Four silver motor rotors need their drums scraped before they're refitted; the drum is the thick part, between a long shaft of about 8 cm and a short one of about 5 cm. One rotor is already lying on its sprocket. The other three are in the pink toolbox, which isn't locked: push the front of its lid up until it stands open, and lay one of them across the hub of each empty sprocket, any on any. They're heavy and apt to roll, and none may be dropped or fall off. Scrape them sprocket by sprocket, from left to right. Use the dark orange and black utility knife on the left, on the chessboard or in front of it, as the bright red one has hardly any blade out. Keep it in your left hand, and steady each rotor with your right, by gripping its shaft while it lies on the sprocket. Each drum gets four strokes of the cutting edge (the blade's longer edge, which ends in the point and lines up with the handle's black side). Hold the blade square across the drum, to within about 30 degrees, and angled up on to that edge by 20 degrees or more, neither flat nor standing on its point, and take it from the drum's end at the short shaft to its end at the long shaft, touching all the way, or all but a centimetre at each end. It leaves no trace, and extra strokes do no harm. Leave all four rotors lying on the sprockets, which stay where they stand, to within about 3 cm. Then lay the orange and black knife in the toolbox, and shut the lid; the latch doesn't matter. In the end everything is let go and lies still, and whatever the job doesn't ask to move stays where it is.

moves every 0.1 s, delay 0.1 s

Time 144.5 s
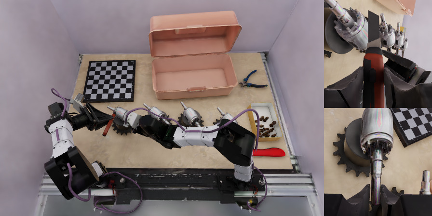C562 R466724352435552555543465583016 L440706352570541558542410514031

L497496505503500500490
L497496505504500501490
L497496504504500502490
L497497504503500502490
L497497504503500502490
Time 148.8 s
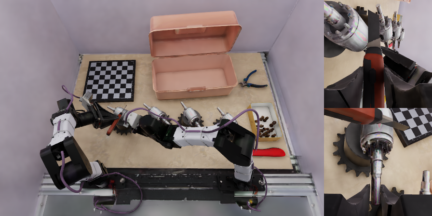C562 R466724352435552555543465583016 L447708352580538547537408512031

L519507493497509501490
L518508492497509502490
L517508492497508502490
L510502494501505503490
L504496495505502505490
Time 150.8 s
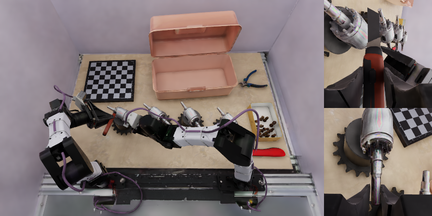C562 R466724352435552555543465583016 L441706352575541552542410510031

hold
hold
hold
hold
hold
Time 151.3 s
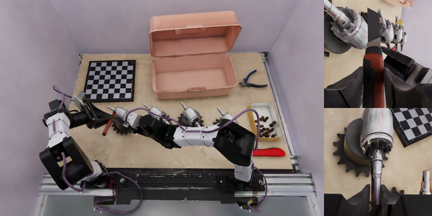C562 R466724352435552555543465583016 L440705352575540552541409511031

L499501500500499500490
L498501500
L498501500
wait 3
L500504500498499499490
L500507500496499498490
L500509501495499497490
L500511501494499496490
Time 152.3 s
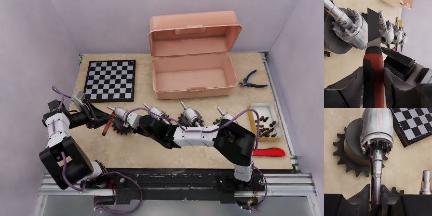C562 R466724352435552555543465583016 L439706352575540553541409511031

L506509500494502497490
L512507498496505497490
L518506496496508498490
L523506495496510499490
L523506494496511499490
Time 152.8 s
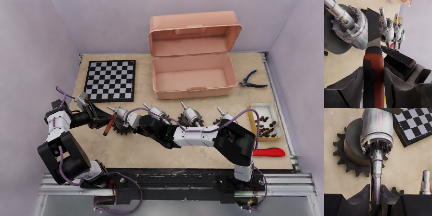C562 R466724352435552555543465583016 L442708352578539548538408514031

L523507493496510500490
L521507493496510500490
L521506492496510500490
L521507491496510500490
L520507491496510501490
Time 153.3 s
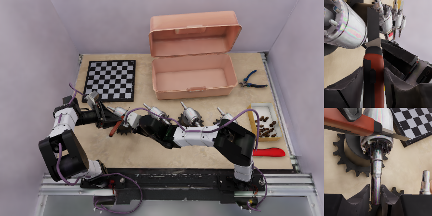C562 R466724352435552555543465583016 L450708350585538536537408510031

L514507489497506502490
L507506488498502502490
L499505487499497503490
L494504487501494503490
L494502491501495503490
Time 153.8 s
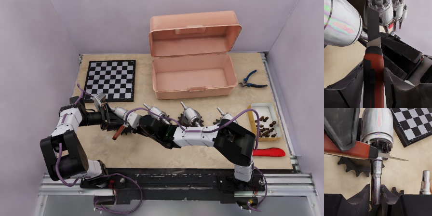C562 R466724352435552555543465583016 L454709346588538530537408509031

L496503494500497503490
L499504497
L500504497
L500504497
L500504497
L500504497
L500504497
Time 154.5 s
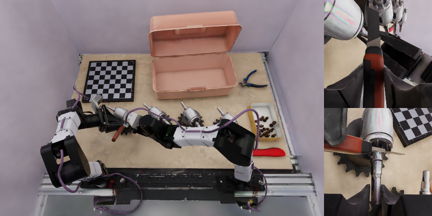C562 R466724352435552555543465583016 L453709345586538534537408509031

L500503497
L500502498
hold
hold
hold
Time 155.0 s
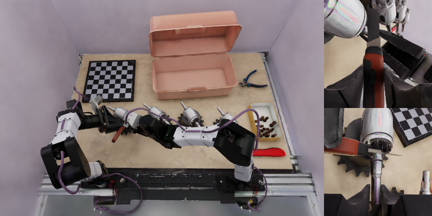C562 R466724352435552555543465583016 L453710344585540534539409509031

hold
hold
L496499503501498500490
L492498505501496500490
L488496508502494501490
L483494510503492501490
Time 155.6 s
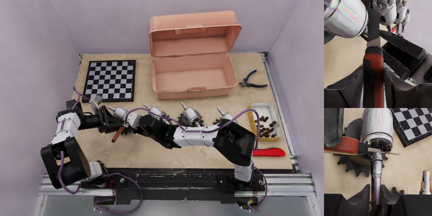C562 R466724352435552555543465583016 L452710345585540535539409510031

L482493512504492501490
L481492513505492502490
L480492515505492503490
L479492515505493503490
L483493514505495504490
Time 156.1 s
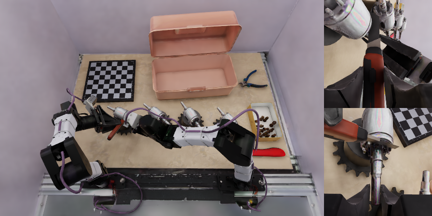C562 R466724352435552555543464583016 L449709346582539541537408513031

L485494513505496504490
L488495512505497504490
L488495512505497504490
L488495512505497504490
L488495512505497504490
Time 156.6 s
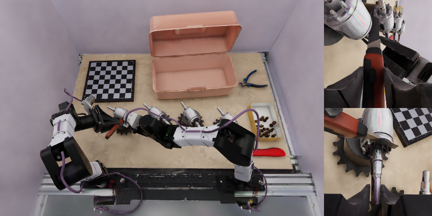C562 R466724352435552555543464583016 L447708347581539543537408514031

L489496511505498504490
L491497510505498504490
L494498507504499503490
L497499505503500502490
L497499505503500502490
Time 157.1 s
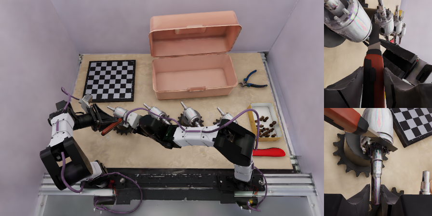C562 R466724352435552555543464583016 L445707348580540545538409514031

L498500505503500501490
L498500504
L499500503
L499500503
L500500502
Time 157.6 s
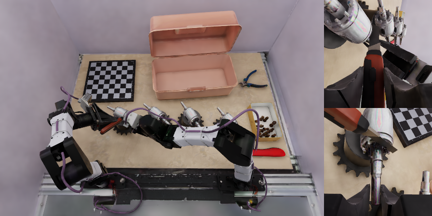C562 R466724352435552555543464583016 L445707349579541546539409513031

L500501502
L500501502
hold
hold
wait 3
L501501498
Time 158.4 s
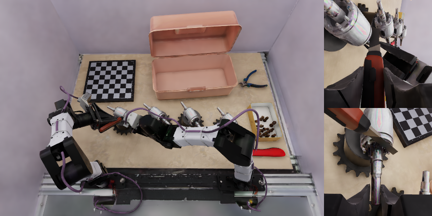C562 R466724352435552555543464583016 L445707350579540547540409511031

L501501498
L504497499501502501490
L506494500503504502490
L509485502508505505490
L512476502511506507490
L511471500513501511490
L510471496511496512490
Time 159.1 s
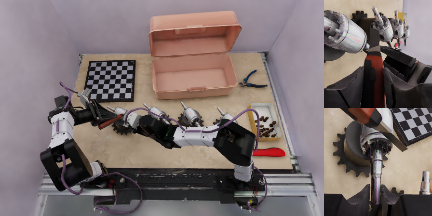C562 R466724352435552555543464583016 L445704353578539550546411497031

L506481491506487510490
L501491489502480508490
L495507490495474501490
L491517492491470495490
L487525495489470488490
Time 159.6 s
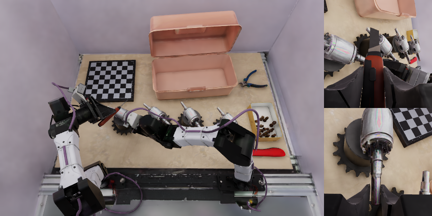C562 R466724352435552555543464583016 L445693354561536570562423485031

L485529497489471484490
L487529497490477483490
L490528497491483483490
L494526496490490485490
L497526494490494486490
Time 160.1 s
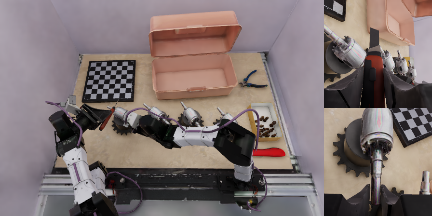C562 R466724352435552555543464583016 L438698355543530585555416502031

L503522493490498489490
L507519491491500490490
L510517490491501491490
L511517489491501492490
L510518489491501492490
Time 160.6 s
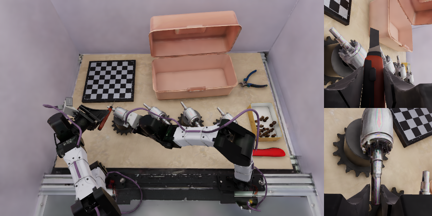C562 R466724352435552555543464583016 L436700356540529587551414505031

L510518489491501492490
L509517490491501493490
L508512492493501494490
L506507494495501496490
L504504496496501497490
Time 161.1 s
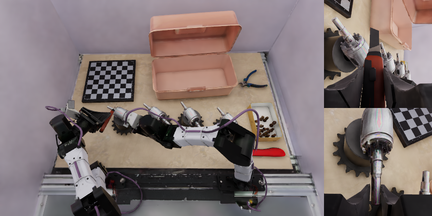C562 R466724352435552555543464583016 L437703355542532585546412510031

L502502497
L501500499
hold
L500498501
L499498501
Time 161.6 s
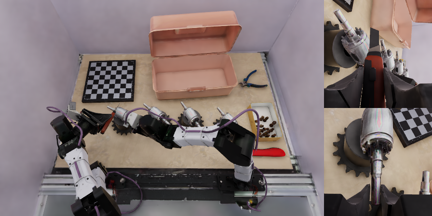C562 R466724352435552555543464583016 L438705354543534584544411513031

L499497501
L499498501
L499498501
L499498501
L499497501
L499498502
L497499502501499501490
L497499502
L497498502
L498498502
L498498502
L498498502
L498498502
L498498502
L498498502
L498499501
L498499501
hold
hold
hold
L498500501
L498500501
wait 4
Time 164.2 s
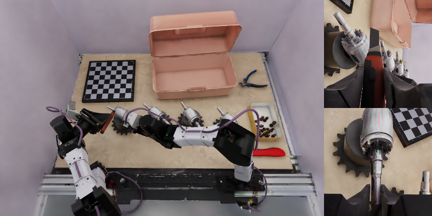C562 R466724352435552555543464583016 L438704354543533584544411513031

L499503501498500499490
L499507501496500498490
L498509501495500497490
L499510501495500497490
L506507500496502498490
L513506498497506499490
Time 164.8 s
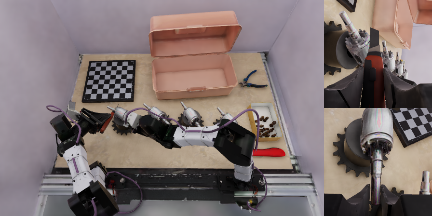C562 R466724352435552555543464583016 L437706355543535583541410516031

L520507496496508498490
L524508494495510498490
L525507493496510498490
L524508493495510498490
L523509492495510498490
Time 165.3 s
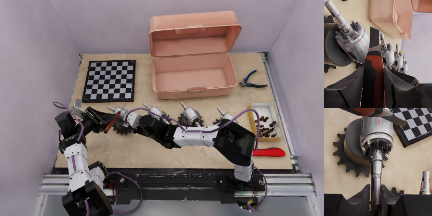C562 R466724352435552555543465583016 L443707354553536577542410513031

L523509491495510498490
L523508490495510499490
L524509489495510499490
L518503489499507500490
L511496490502503502490
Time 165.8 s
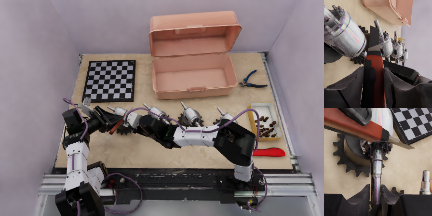C562 R466724352435552555543465583016 L451708352563536569543410508031

L500486490509497505490
L493479489513493507490
L485483490512487508490
L478490492508482508490
L473504499499482504490
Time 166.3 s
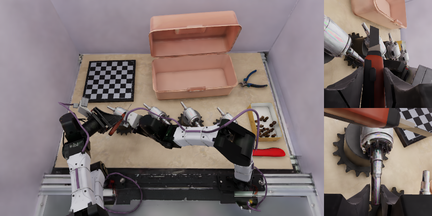C562 R466724352435552555543465583016 L450698349556527578551414493031

L469514505492482499490
L470522511488487494490
L474522512488491491490
L484520510490496491490
L492515507493500493490
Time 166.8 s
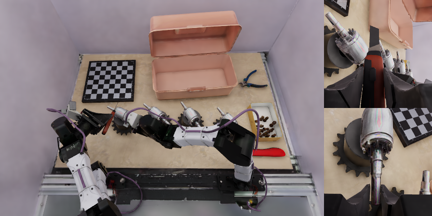C562 R466724352435552555543465583016 L438702353540532586549413510031

L500507503498502496490
L503503500500503497490
L504499498501502499490
L504500498501502498490
L504501497
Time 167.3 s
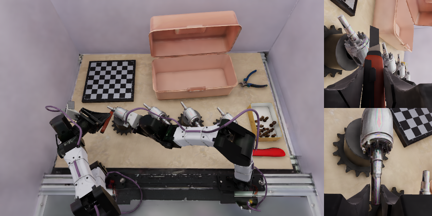C562 R466724352435552555543465583016 L436705355540535585545412515031

L504501497
L504501497
L503502498
L502504498
L502504499
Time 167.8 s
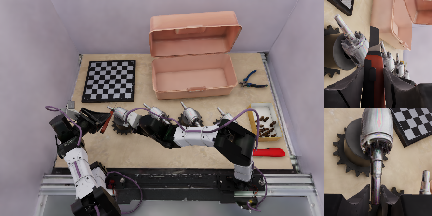C562 R466724352435552555543465583016 L437703354542533585545412512031

L501505499
L501504499
L501503499
hold
hold
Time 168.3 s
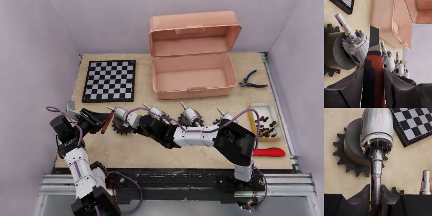C562 R466724352435552555543465583016 L437704354542533584544411513031

hold
hold
R500500500500500500529 L500492500
R500500500500500500529 L500484500
R505495495500500501527 L507473499500503501490
